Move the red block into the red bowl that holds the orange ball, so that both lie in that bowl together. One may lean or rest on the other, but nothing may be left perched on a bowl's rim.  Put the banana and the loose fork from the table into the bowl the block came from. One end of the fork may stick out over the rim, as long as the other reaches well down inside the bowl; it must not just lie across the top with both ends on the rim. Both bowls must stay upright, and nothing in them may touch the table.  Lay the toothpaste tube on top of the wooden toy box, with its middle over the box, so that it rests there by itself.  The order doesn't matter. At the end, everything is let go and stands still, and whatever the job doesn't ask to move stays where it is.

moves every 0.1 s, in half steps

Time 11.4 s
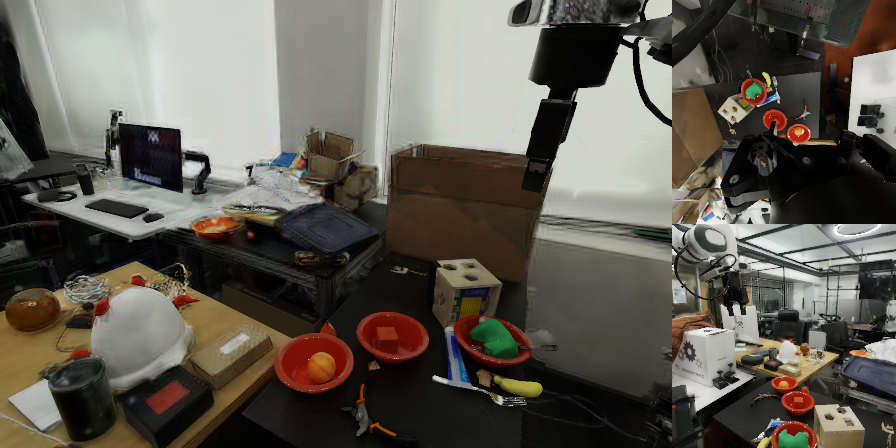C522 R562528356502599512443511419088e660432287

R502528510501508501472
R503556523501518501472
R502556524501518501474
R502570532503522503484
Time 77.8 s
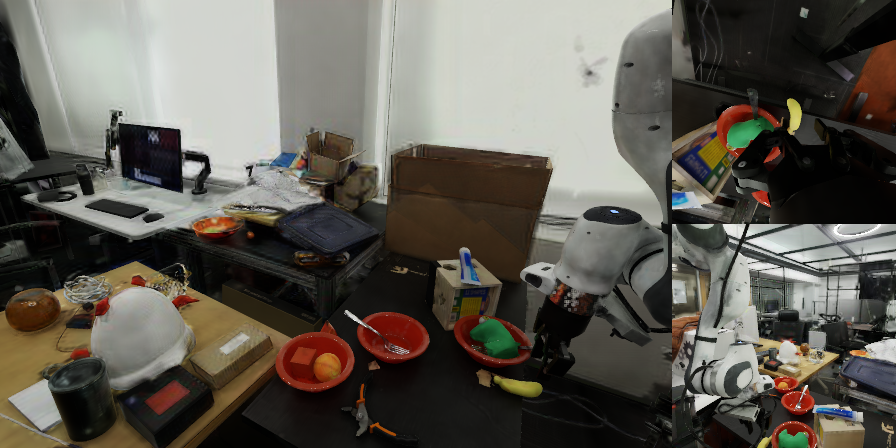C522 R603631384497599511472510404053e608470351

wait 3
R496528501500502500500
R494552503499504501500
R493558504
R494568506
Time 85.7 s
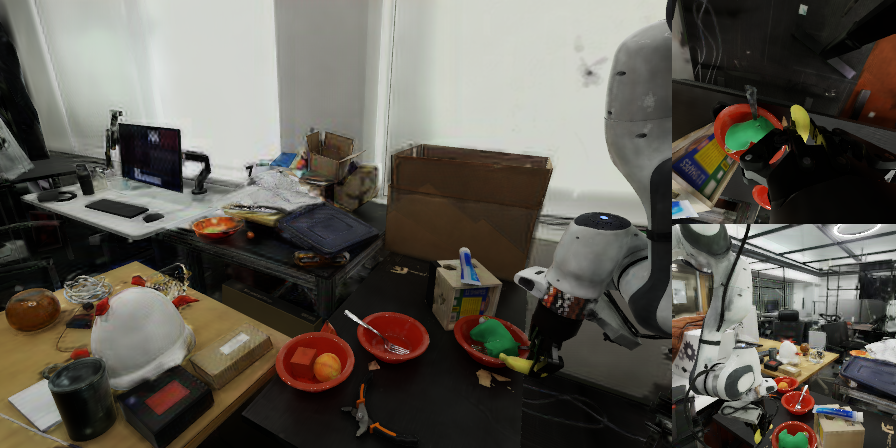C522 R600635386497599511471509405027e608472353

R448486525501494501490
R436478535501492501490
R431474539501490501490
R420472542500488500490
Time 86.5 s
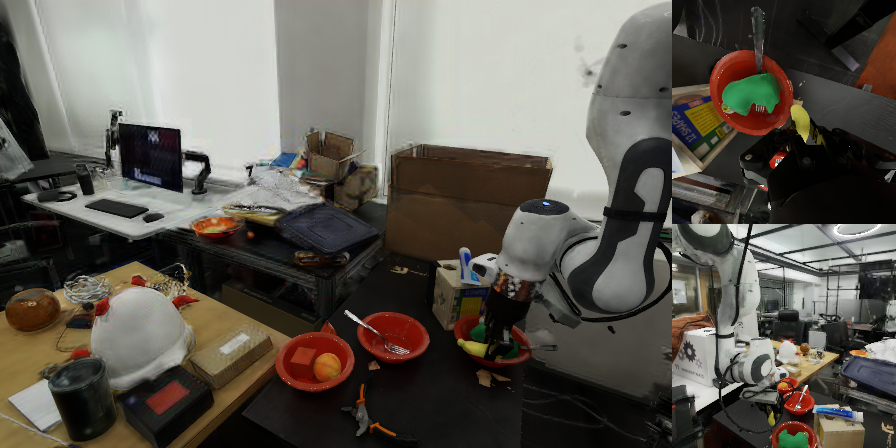C522 R580632395495599511477509403027e614470356

R440490531500488500490
R436494535500486500490
R434502537500486500490
R422508541500484500490
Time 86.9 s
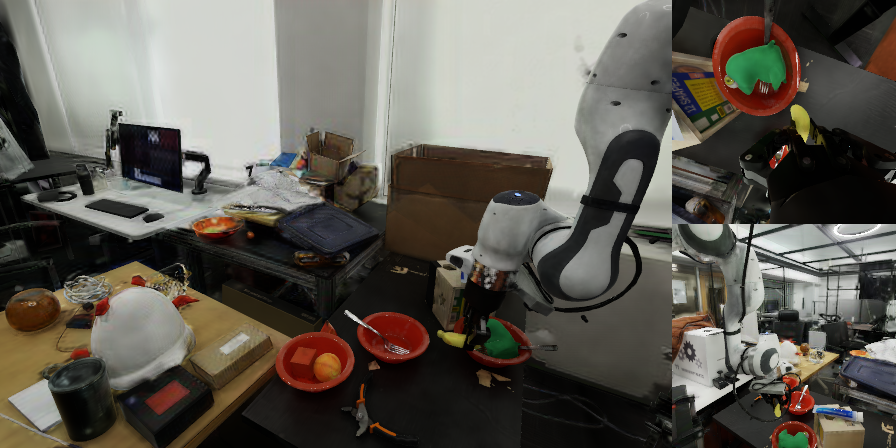C522 R570629400495599511482510402027e616471358

R437512531500488500490
R431518531499488501490
R427520532497488500490
R416520538497486500490
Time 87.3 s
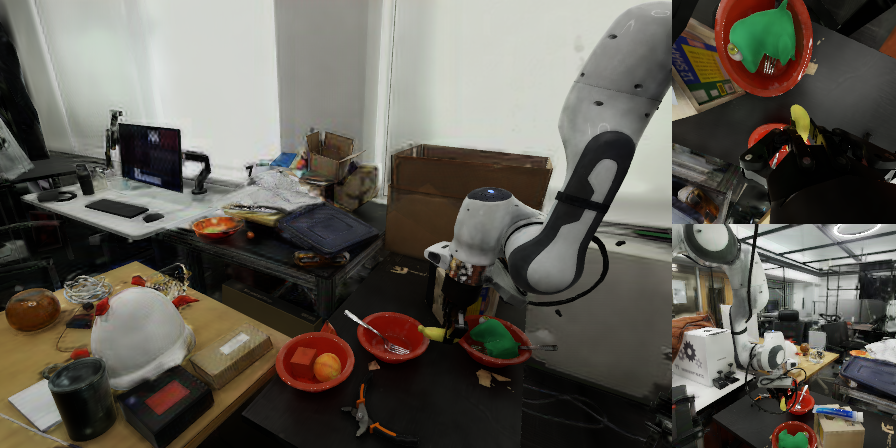C522 R560629405495599511487510401027e616474360

R431520534499488501490
R428524534499488501490
R426530534499488501490
R416534535496486501490
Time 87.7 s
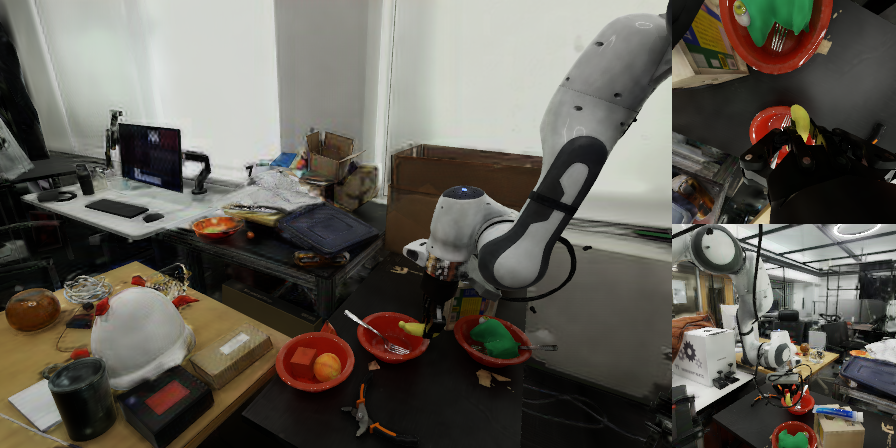C522 R549630410495599511491511401027e614479362

R430532530496488501490
R438542527496490501490
R451550522497492503490
R457554519499492501490
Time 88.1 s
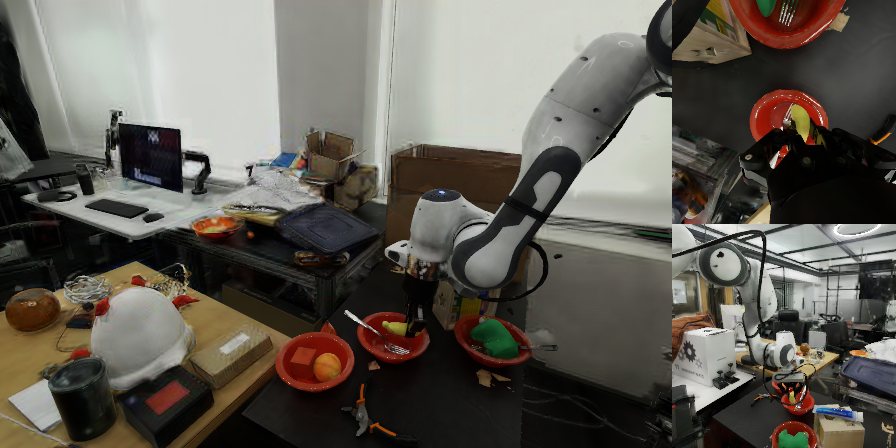C522 R541633414494599511494510401027e612486364

R462550513499492501490
R469548509497494500490
R475544503
R480540500
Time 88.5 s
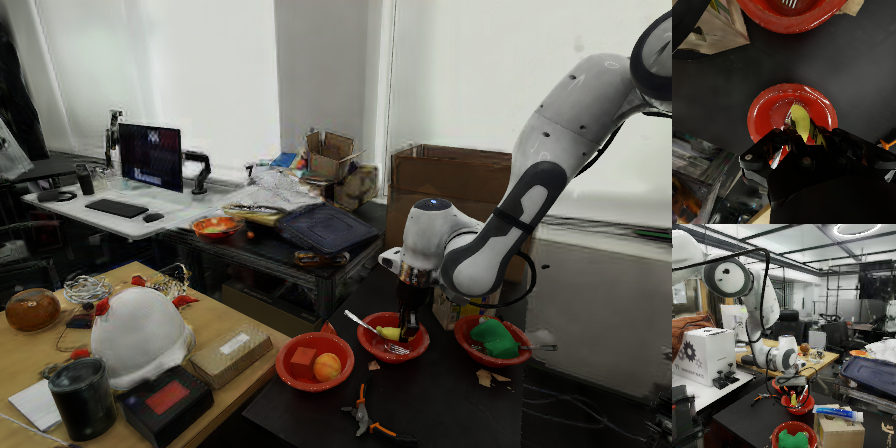C522 R539638415494599510495510401027e611492365

R483536500
R486530497
R487530499
R489530497
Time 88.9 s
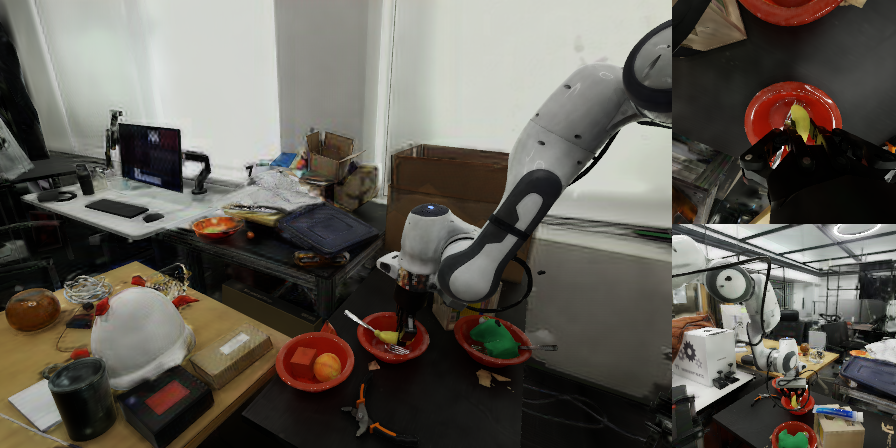C522 R538641416494599510495510401027e610495366

R490530496
R490524496
R491520497
R491516497
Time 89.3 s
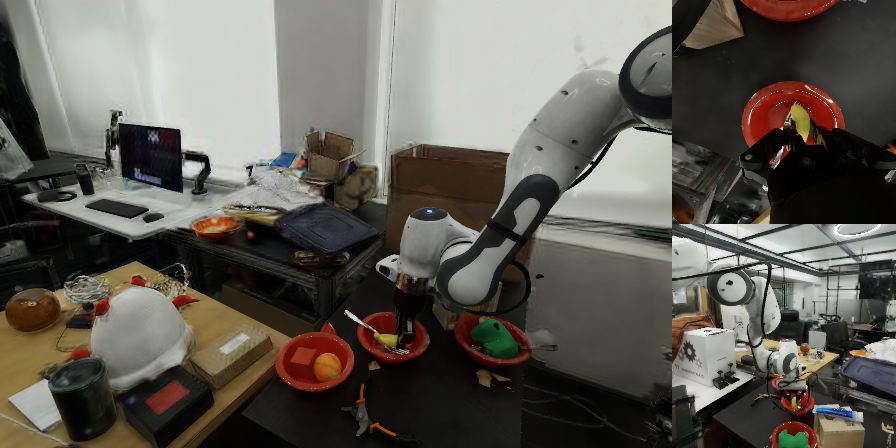C522 R537643416494599510495509401027e610497366

R491512497
R493512496
R493512496
R496512496
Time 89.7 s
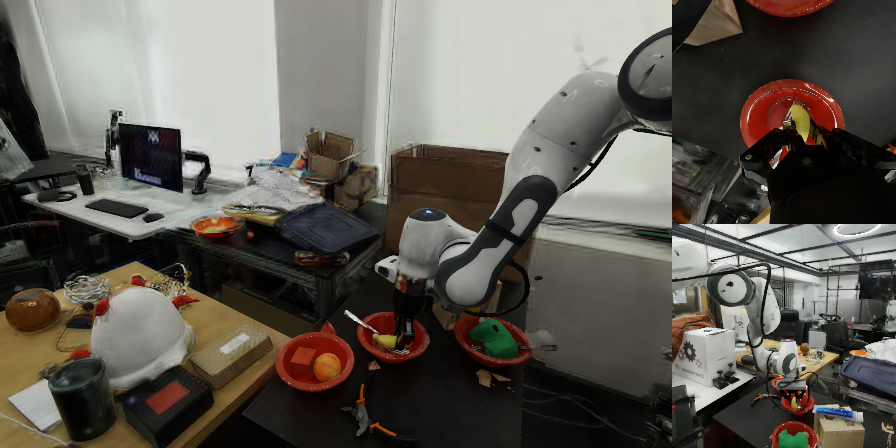C522 R537644415493599509496509400027e609498366

R499510499
R500506503
R501502504
R501498504
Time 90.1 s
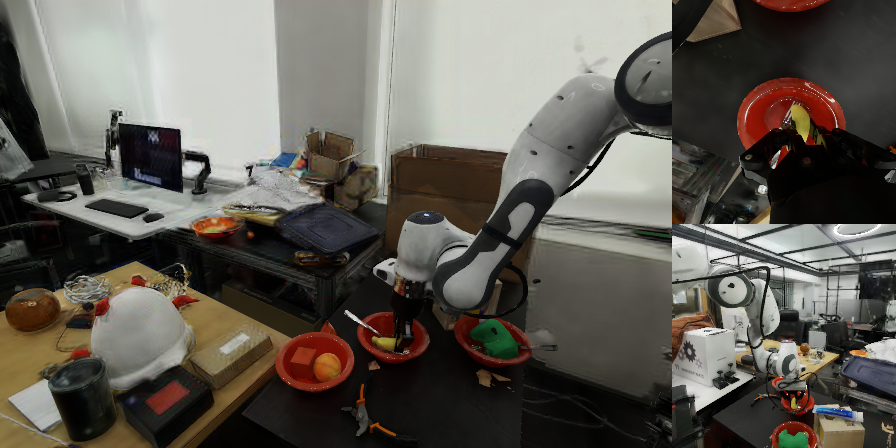C522 R536645415494599509497509400027e608499365

hold
hold
hold
hold
R500498497500500500515
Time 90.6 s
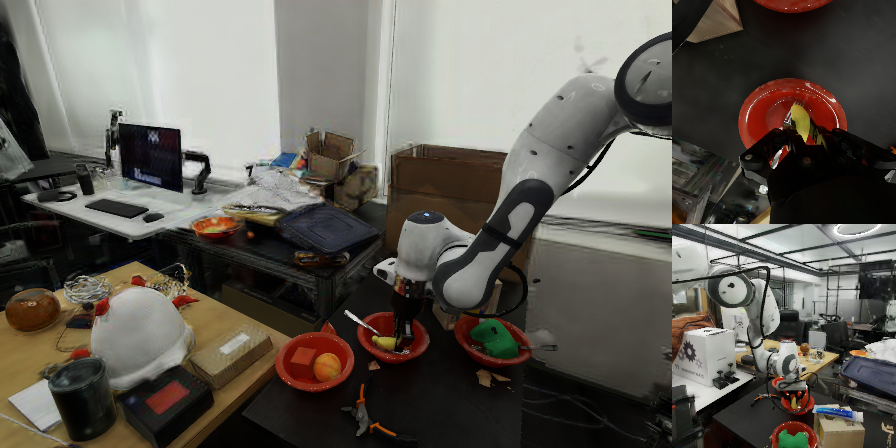C522 R537645415494599510497509400027e608499365

R500498497500500500515
R500498497500500500515
R500498497500500500508
hold
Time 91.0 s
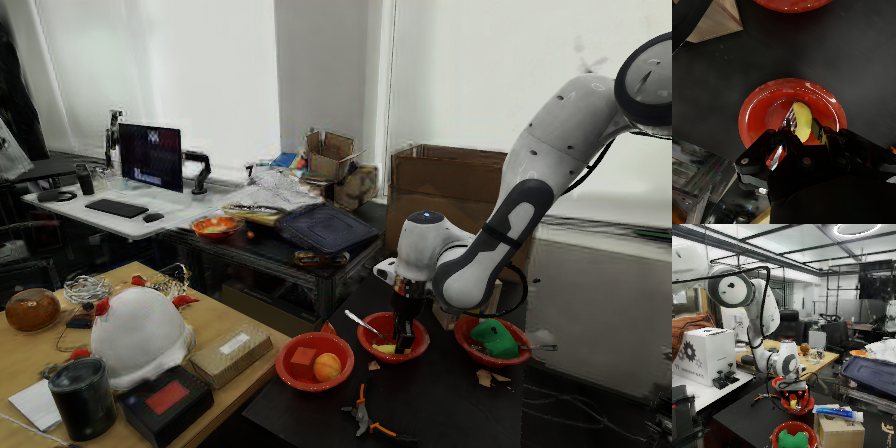C522 R537645415494599510497509400041e608499365

hold
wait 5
R504468496
R507438493
R519398480
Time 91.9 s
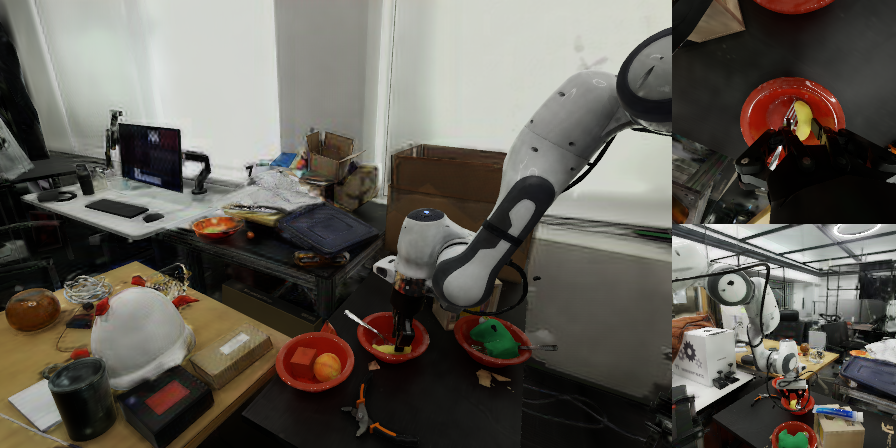C522 R536642415494599510498510401041e609496364

R533368465
R556356445497502500540
R574354429497502500540
R567392437497504500540
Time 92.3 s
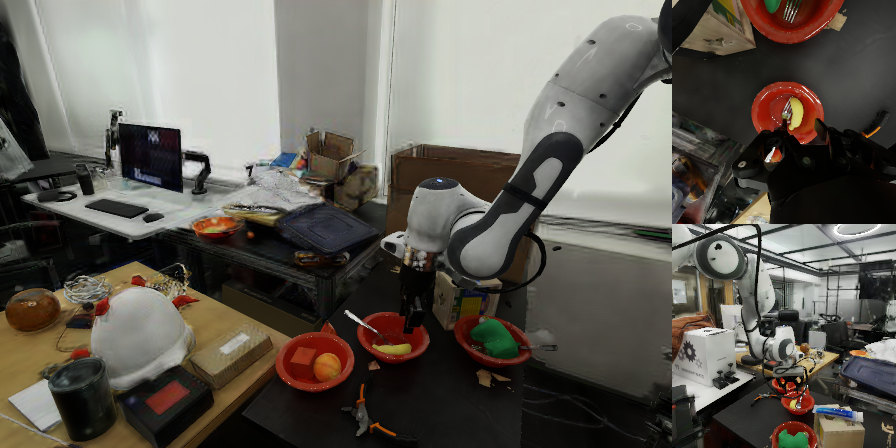C522 R540625411494599511498511401058e613479361

R571398429497504500535
R572398422496502501525
R569400422496502501516
R569398428497502503507
